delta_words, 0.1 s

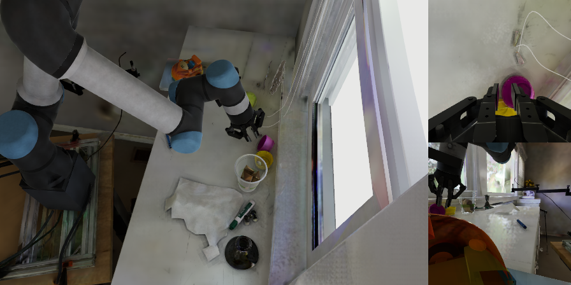R 120 868 563, 36 93 -6, 86 -31 41, 19. Camera 933, 0 85 52, 100 0 0

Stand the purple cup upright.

R left 3 up 15 away 4 tipaway 9 cw 18 tipright 19 open 7
